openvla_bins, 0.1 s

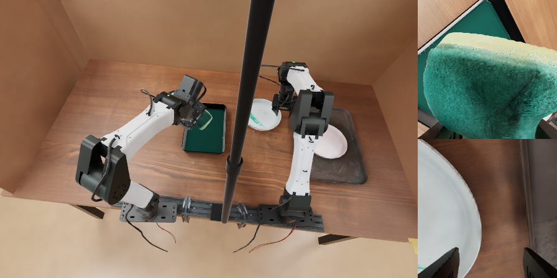R 339 -112 1010, 18 59 79, 92 18 -34, 49. L -52 -92 840, 18 -2 98, 59 -80 -12, 49. Camera 870, 2 -52 -86

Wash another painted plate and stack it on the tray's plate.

128 130 132 129 128 128 136 128 128 128 128 128 128 119
